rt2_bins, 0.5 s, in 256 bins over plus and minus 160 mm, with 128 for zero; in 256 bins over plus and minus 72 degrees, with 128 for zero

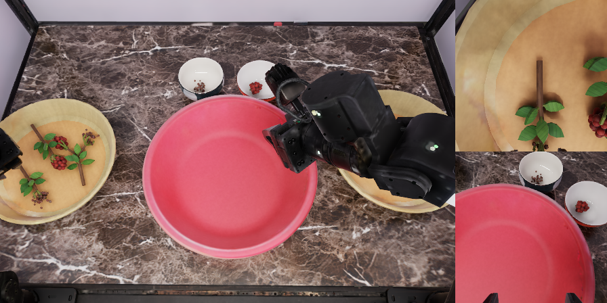R 274 -79 229, 58 45 -68, 61 -79 1, 48. L 251 452 94, 14 16 -98, 70 -71 -2, 28. Camera -2 2 706, 44 1 -90, 1 -100 -1

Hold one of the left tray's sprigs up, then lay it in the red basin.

0 128 128 128 128 128 128 128 138 137 85 126 132 130 181
